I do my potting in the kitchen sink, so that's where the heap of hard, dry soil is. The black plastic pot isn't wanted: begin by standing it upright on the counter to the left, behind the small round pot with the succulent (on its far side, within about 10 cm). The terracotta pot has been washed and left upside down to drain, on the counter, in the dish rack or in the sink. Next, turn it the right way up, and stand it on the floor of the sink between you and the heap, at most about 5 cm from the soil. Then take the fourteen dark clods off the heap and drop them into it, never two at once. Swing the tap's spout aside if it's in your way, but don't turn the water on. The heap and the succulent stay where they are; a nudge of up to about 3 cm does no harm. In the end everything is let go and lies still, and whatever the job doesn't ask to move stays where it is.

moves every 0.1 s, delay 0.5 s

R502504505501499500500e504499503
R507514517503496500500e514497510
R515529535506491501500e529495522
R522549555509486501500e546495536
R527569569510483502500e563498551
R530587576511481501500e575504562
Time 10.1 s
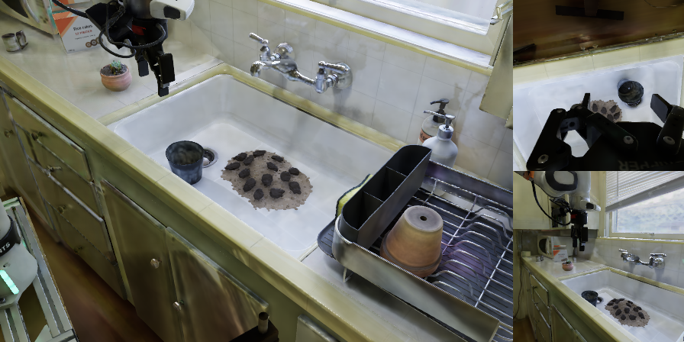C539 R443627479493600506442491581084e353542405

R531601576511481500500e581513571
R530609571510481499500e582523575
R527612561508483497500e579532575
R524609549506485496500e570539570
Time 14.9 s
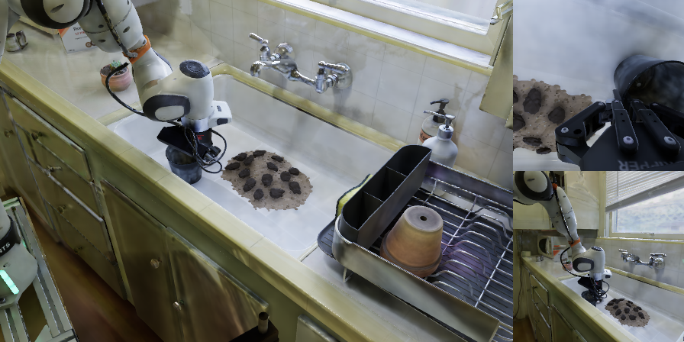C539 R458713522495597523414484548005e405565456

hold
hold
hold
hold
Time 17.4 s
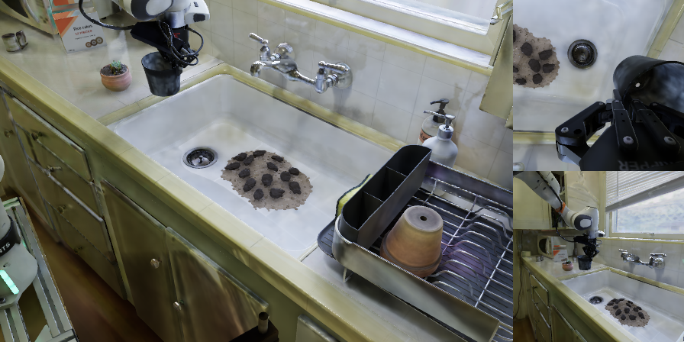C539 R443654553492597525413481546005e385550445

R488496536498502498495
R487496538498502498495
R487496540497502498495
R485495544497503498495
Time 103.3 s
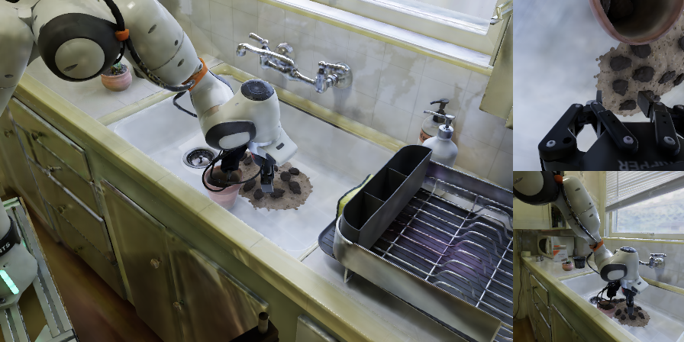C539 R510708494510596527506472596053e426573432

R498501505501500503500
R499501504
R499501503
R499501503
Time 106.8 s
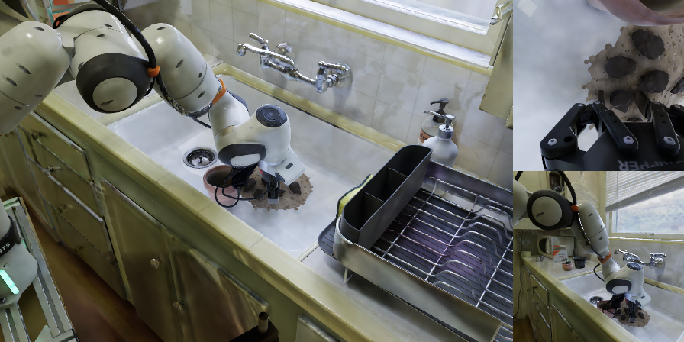C539 R512725502506595532506468595048e435589436

R501501500500501499464
R501501498500501500467
R500501498500501500467
R500501498500501500467
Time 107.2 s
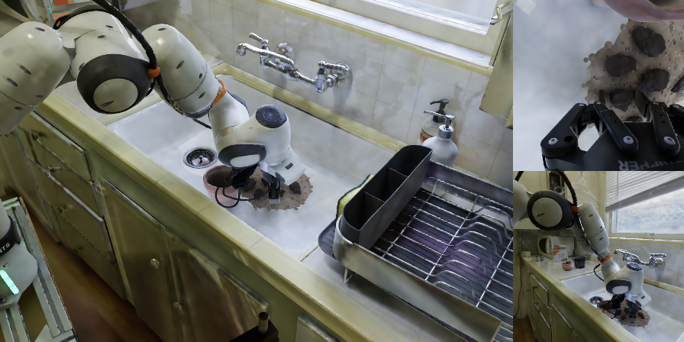C539 R513725503507595532506468595041e435589436

R500501498
R500501498
R500501498
R500501498
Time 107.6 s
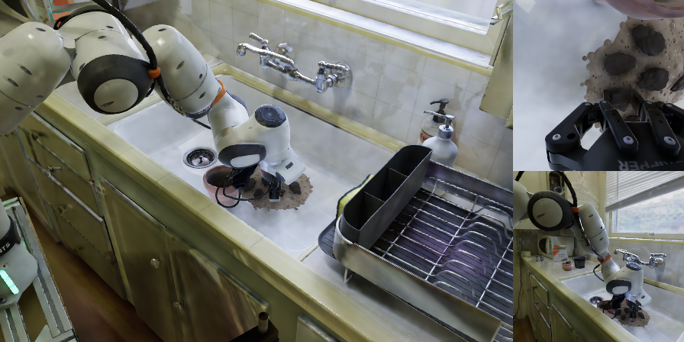C539 R514725503508595532505468595033e435589436

R500501498
R499501498
R499501498
R499501498
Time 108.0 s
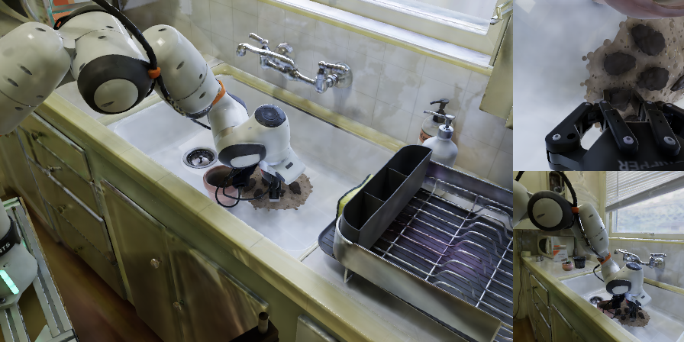C539 R514725503508595532506468594033e435589436

R498486493
R497471488
R486455488
R473441491
R459431497
R451428500499498502490
R456444499499498502490
R455446497499499503490
R453446495499499504490
R446459495500499504490
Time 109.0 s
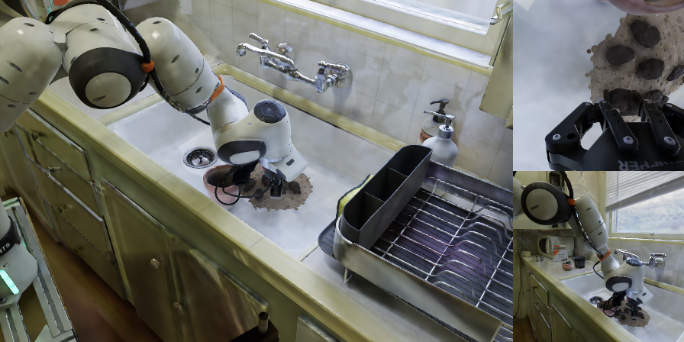C539 R514715500510594532507467594033e432582433

R439472495500499504490
R437486495500499503490
R450492495
R457494495
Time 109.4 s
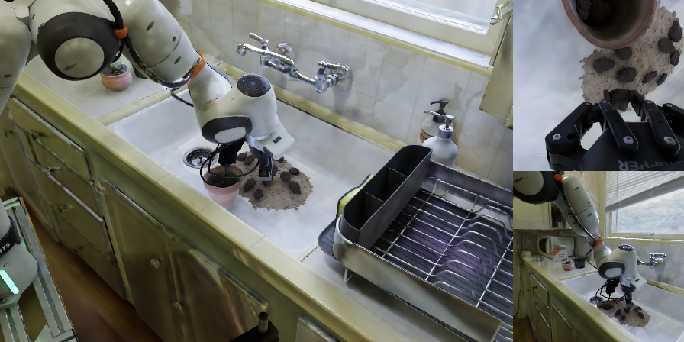C539 R505701500511594532505467594033e423569431

R464493496
R468492496
R471491497
R474490498
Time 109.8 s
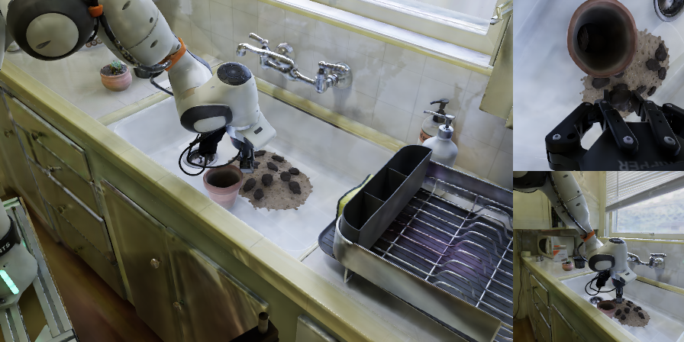C539 R494697500509594532506467594033e417562430

R477489498
R480489498
R481489498
R482490498
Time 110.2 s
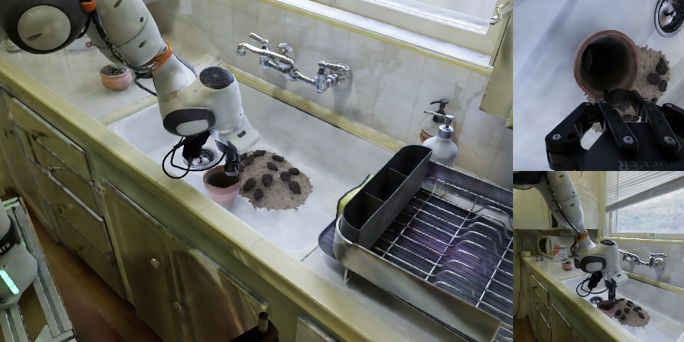C539 R485699499508594532507468594033e414560430

R483490499
R485490499500498500521
R488490499500498500521
R490489499500498500521
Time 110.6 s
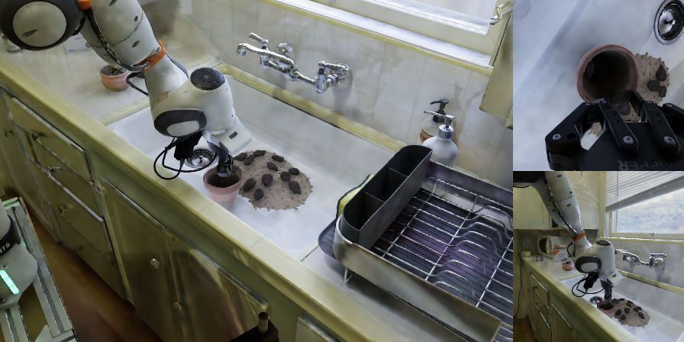C539 R481699499508594532507467594033e413559429

R491489499500498500515
R492489500500498500507
R491489500
R492490500
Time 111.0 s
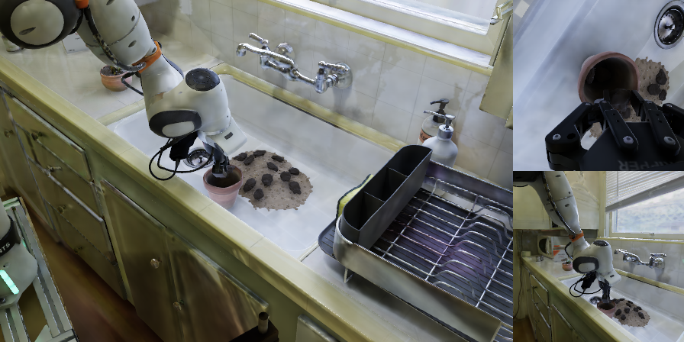C539 R478700499508594532507468594039e412558429

R493493499
R495496499
R497499499
hold
